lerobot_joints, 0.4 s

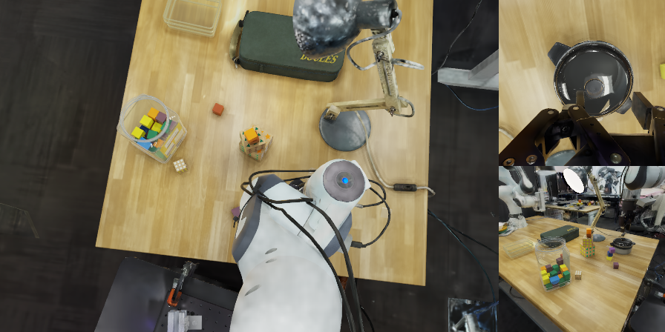R joints -10 12 -3 -144 1 156 -16, 454 -110 150, -1 -1 -100, -1 100 -1, 53. Camera 311 3 1109, 19 6 -98, 31 -95 0
{"j1.pos": -10.1, "j2.pos": 12.0, "j3.pos": -3.1, "j4.pos": -143.9, "j5.pos": 1.3, "j6.pos": 156.2, "j7.pos": -16.4, "grip.pos": 60}

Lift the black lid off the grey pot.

{"j1.pos": -11.5, "j2.pos": 16.7, "j3.pos": -2.5, "j4.pos": -141.5, "j5.pos": 3.1, "j6.pos": 158.9, "j7.pos": -19.1, "grip.pos": 61}
